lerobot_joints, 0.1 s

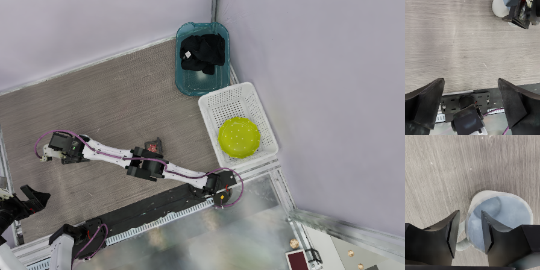R joints 55 142 131 -47 -11 -23, 318 184 68, 14 54 -83, 98 -17 5, 34. L joints 22 51 65 -73 21 14, 176 318 221, 58 -16 -80, -2 -98 18, 87. Camera 9 -263 1107, 19 -7 -98, -35 -94 0
{"right_j1.pos": 55.0, "right_j2.pos": 141.7, "right_j3.pos": 130.7, "right_j4.pos": -46.5, "right_j5.pos": -10.8, "right_j6.pos": -22.7, "right_grip.pos": 39, "left_j1.pos": 22.0, "left_j2.pos": 50.7, "left_j3.pos": 64.9, "left_j4.pos": -72.9, "left_j5.pos": 21.4, "left_j6.pos": 13.9, "left_grip.pos": 100}

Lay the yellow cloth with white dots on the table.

{"right_j1.pos": 53.7, "right_j2.pos": 133.0, "right_j3.pos": 125.3, "right_j4.pos": -49.5, "right_j5.pos": -11.1, "right_j6.pos": -23.1, "right_grip.pos": 38, "left_j1.pos": 22.0, "left_j2.pos": 50.7, "left_j3.pos": 64.9, "left_j4.pos": -72.9, "left_j5.pos": 21.4, "left_j6.pos": 13.9, "left_grip.pos": 100}
